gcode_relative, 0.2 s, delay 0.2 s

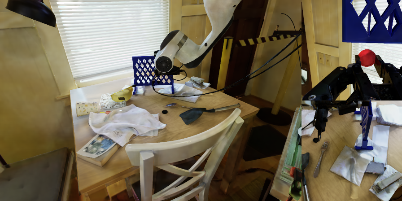R 749 -5 278, 61 -79 -5, 79 61 -3, 30. Camera 132 741 470, 64 -60 -48, -71 -70 -6

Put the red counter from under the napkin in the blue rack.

G91 G1 X0.3 Y-0.8 Z-3.4 A-0.2 B0.2 C-0.1 S0.2
